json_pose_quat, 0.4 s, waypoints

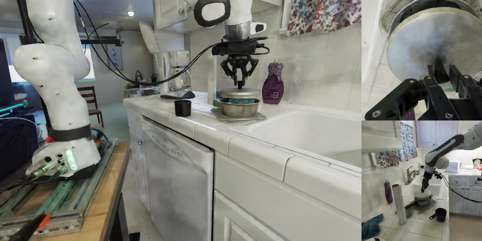R 620 54 137, 25 29 -92, -77 64 0, 22. Camera 285 -617 198, 13 95 -28, 99 -15 -3
{"arm": {"position": [0.620, 0.054, 0.137], "rotation": [0.177, -0.417, 0.888, 0.081], "gripper": 0.022}}

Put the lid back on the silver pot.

{"arm": {"position": [0.622, 0.055, 0.126], "rotation": [0.176, -0.417, 0.888, 0.083], "gripper": 0.000}}
